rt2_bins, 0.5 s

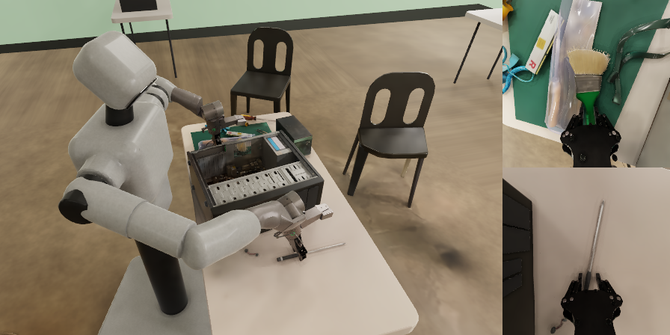R 518 -43 15, 19 12 -97, 54 -84 0, 32. L 149 490 17, 3 19 -98, 55 -82 -14, 25. Camera 440 -727 959, -9 76 -64, 99 11 -1

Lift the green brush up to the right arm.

0 128 129 158 128 128 128 135 128 128 157 128 128 128 255
